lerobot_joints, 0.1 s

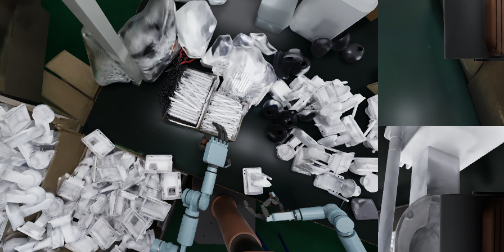R joints 94 -86 59 95 81 -72 33, 229 -96 70, 85 14 -51, 5 -98 -19, 117, tips -76 -52 121, -112 -184 108, -87 -195 105, -14 -81 61, 5 -92 53. L joints -85 -98 -76 86 -24 0 -110, 482 160 75, 8 49 -87, 99 2 11, 127, tips -80 53 119, -109 195 100, -84 206 97, -12 82 61, 8 92 53. Camera 499 264 1082, 7 0 -100, 1 -100 0
{"right_j1.pos": 94.4, "right_j2.pos": -86.2, "right_j3.pos": 59.3, "right_j4.pos": 94.8, "right_j5.pos": 80.7, "right_j6.pos": -71.8, "right_j7.pos": 33.0, "right_grip.pos": 80, "right_thumb_x.pos": -76.5, "right_thumb_y.pos": -51.7, "right_thumb_z.pos": 120.9, "right_index_x.pos": -112.2, "right_index_y.pos": -183.6, "right_index_z.pos": 108.2, "right_middle_x.pos": -86.9, "right_middle_y.pos": -194.9, "right_middle_z.pos": 104.8, "right_ring_x.pos": -13.9, "right_ring_y.pos": -81.0, "right_ring_z.pos": 61.4, "right_little_x.pos": 5.5, "right_little_y.pos": -91.8, "right_little_z.pos": 52.5, "left_j1.pos": -84.6, "left_j2.pos": -98.5, "left_j3.pos": -76.0, "left_j4.pos": 85.7, "left_j5.pos": -24.2, "left_j6.pos": -0.4, "left_j7.pos": -109.6, "left_grip.pos": 86, "left_thumb_x.pos": -79.8, "left_thumb_y.pos": 53.1, "left_thumb_z.pos": 119.1, "left_index_x.pos": -109.5, "left_index_y.pos": 195.4, "left_index_z.pos": 100.3, "left_middle_x.pos": -84.0, "left_middle_y.pos": 206.5, "left_middle_z.pos": 96.8, "left_ring_x.pos": -12.0, "left_ring_y.pos": 82.1, "left_ring_z.pos": 60.8, "left_little_x.pos": 8.3, "left_little_y.pos": 91.9, "left_little_z.pos": 53.5}

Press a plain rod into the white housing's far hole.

{"right_j1.pos": 94.4, "right_j2.pos": -86.2, "right_j3.pos": 59.3, "right_j4.pos": 94.8, "right_j5.pos": 80.7, "right_j6.pos": -71.8, "right_j7.pos": 33.0, "right_grip.pos": 82, "right_thumb_x.pos": -75.9, "right_thumb_y.pos": -51.8, "right_thumb_z.pos": 120.8, "right_index_x.pos": -111.8, "right_index_y.pos": -183.0, "right_index_z.pos": 108.6, "right_middle_x.pos": -86.5, "right_middle_y.pos": -194.3, "right_middle_z.pos": 105.2, "right_ring_x.pos": -13.9, "right_ring_y.pos": -81.1, "right_ring_z.pos": 61.6, "right_little_x.pos": 5.5, "right_little_y.pos": -91.9, "right_little_z.pos": 52.7, "left_j1.pos": -84.7, "left_j2.pos": -98.4, "left_j3.pos": -76.2, "left_j4.pos": 85.9, "left_j5.pos": -24.3, "left_j6.pos": -0.9, "left_j7.pos": -109.4, "left_grip.pos": 88, "left_thumb_x.pos": -79.7, "left_thumb_y.pos": 53.5, "left_thumb_z.pos": 118.9, "left_index_x.pos": -109.7, "left_index_y.pos": 195.8, "left_index_z.pos": 100.0, "left_middle_x.pos": -83.9, "left_middle_y.pos": 206.3, "left_middle_z.pos": 96.9, "left_ring_x.pos": -12.0, "left_ring_y.pos": 82.2, "left_ring_z.pos": 61.0, "left_little_x.pos": 8.3, "left_little_y.pos": 92.0, "left_little_z.pos": 53.8}
